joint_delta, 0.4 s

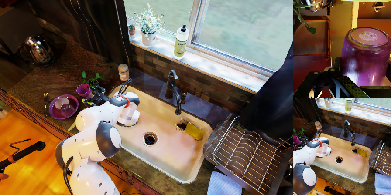R joints 68 45 -32 -112 139 79 -147, 412 610 178, -16 96 22, -99 -16 -1, 71. Camera 78 -28 1074, 46 29 -84, 54 -84 0

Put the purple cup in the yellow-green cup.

R462586541590544459509460
